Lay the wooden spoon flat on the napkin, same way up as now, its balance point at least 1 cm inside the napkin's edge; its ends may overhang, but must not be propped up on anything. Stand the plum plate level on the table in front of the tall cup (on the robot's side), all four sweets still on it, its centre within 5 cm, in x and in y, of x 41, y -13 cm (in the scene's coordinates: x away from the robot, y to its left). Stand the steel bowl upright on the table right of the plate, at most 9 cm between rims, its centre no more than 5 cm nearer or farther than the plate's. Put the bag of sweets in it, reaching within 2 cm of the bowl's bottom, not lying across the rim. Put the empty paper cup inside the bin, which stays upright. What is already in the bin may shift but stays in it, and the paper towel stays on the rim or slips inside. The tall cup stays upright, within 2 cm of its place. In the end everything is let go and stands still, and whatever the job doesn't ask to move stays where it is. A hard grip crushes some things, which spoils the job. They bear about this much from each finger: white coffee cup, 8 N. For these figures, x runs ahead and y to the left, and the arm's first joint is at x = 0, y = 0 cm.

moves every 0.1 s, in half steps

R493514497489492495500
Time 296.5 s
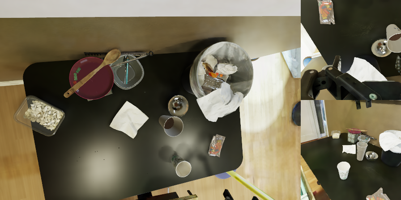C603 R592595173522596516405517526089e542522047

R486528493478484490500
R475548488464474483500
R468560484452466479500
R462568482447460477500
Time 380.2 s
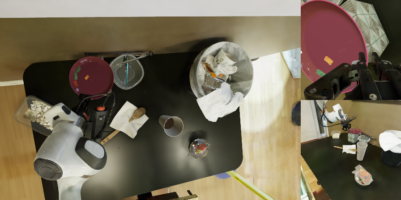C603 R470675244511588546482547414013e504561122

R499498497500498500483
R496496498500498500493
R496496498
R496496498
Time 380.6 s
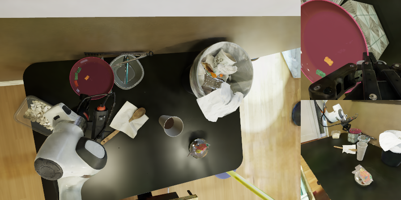C603 R470675244511588546482547414004e504561122

R496496498
R496496498
R496496498
R496496498
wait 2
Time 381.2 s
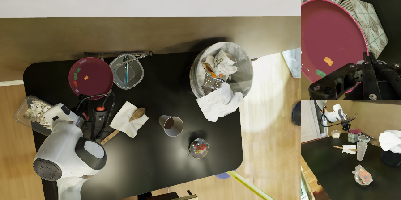C603 R469674244511588546482547414004e504561122

hold
R502498501
hold
hold
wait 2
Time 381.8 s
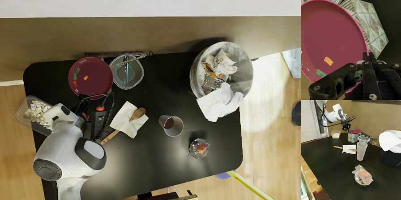C603 R469674244511588546483547414004e504561122

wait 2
R510474489
R518450477500502496496
R527442458502508496496
R533444441502514496496
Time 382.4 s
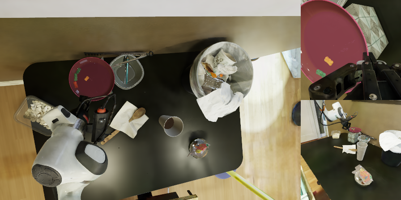C603 R471669242512588547482548414004e505556119

R537466414502524501496
R541488393503530504496
R546502378503534504496
R548506372503536504496
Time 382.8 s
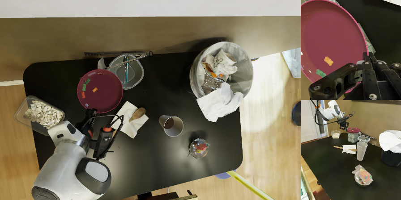C603 R478667229519588545472548417004e504548110

R552506370503538504496
R554502371501540503496
R557500374503540504496
R557498379503540504497
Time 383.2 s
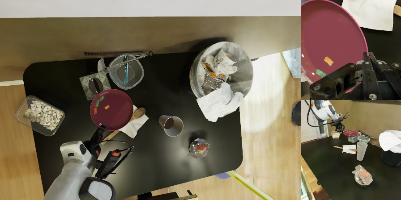C603 R486670210526588540458548423004e504541100

R558496381503540504496
R556494385503538504497
R557494387504538502497
R556494389505540503497
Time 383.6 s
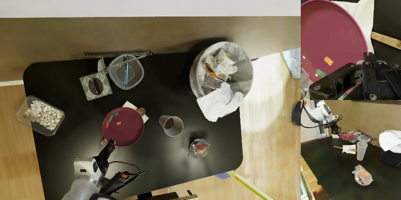C603 R495672192533588535445548432004e507535093

R558496395505540503497e555458460
R560496400505542503496e560462467
R565500412505544503497
R568500420505546503497
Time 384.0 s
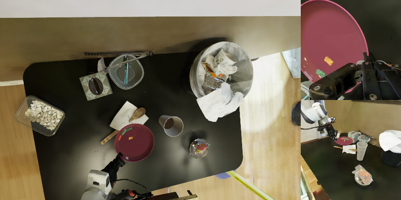C603 R505674176539588527432548444004e513530088

R574510429505550504497
R581518439505554504497
R590532461507554503497
R596544480508556502497
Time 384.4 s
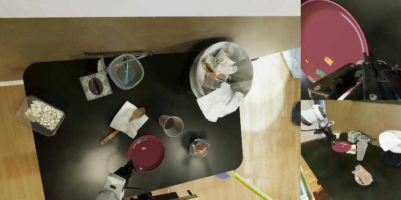C603 R518679164544588517421547461004e517529088

R601554507506556501497
R604564528506556501497
R606570542507554499497
R603572548508552497497
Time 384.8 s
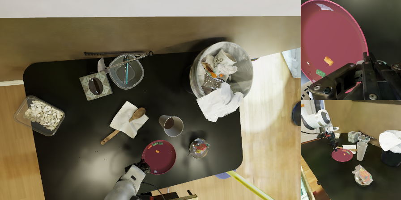C603 R534687161546589504413546484004e514533094

R585570550506542496497
R569568551506534496497
R544572548506524496497
R527576546508516497497
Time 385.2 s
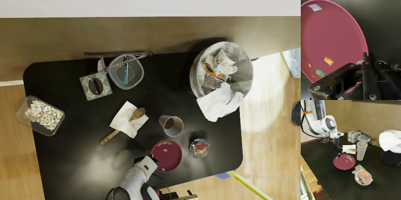C603 R545696162546589497411546499004e510540104

R512572544508510497497
R505566540508508497497
R501554540508508497497
R499544539508508497497
